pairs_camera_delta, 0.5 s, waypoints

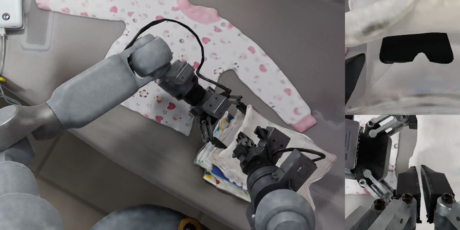R 152 44 995, -10 -43 90, 79 51 33, 7. L 167 51 1073, 74 63 22, -61 78 -16, 93. Camera 1149, 0 -21 -98

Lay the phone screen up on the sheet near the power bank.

R: position x=+0 y=+0 z=+0 rotation rx=+0.0 ry=+0.1 rz=+0.0 grip=-7 | L: position x=+18 y=+15 z=+5 rotation rx=-0.1 ry=-0.2 rz=+0.1 grip=-16
